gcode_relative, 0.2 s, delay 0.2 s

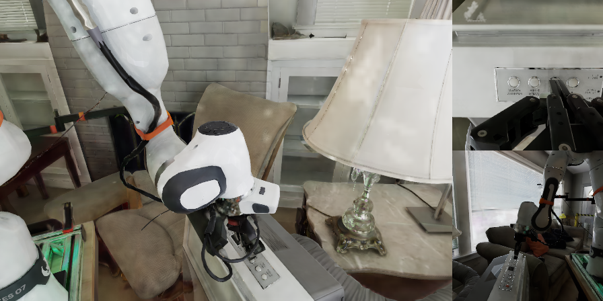R 463 -73 287, 20 -2 -98, -3 100 -3, 0. Camera 240 -461 793, 35 82 -46, 91 -41 -2

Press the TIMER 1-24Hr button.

G91 G1 X0.5 Y-5.0 Z-2.3 A0.0 B0.0 C0.0 S0.0
